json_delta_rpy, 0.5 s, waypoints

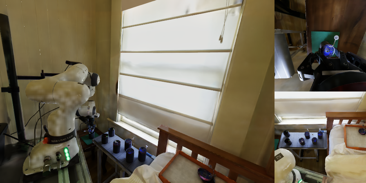R 260 550 -173, -2 1 -100, -27 96 1, 60. Camera -13 -613 556, 59 78 -22, 81 -58 7

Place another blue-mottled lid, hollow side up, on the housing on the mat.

{"arm": {"position": {"x": 6.0, "y": 2.9, "z": -10.7}, "rotation": {"roll": -0.7, "pitch": -0.7, "yaw": -1.0}, "grip": 0.23}}
